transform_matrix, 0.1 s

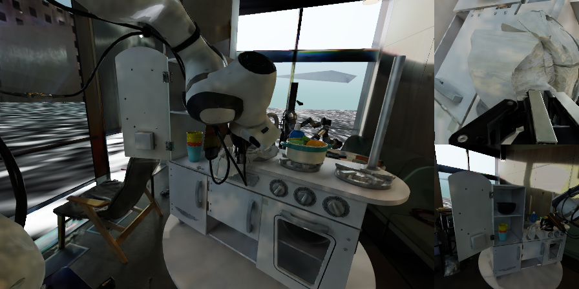R 552 -89 478, 61 30 -74, 66 32 68, 11. Camera 20 -301 660, 85 47 -24, 49 -87 3
matrix: -0.441 0.662 0.606 0.552 0.898 0.321 0.302 -0.089 0.006 0.677 -0.736 0.478; gripper: 0.011

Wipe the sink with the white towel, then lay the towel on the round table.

matrix: -0.524 0.675 0.519 0.567 0.852 0.418 0.317 -0.093 -0.003 0.608 -0.794 0.513; gripper: 0.000
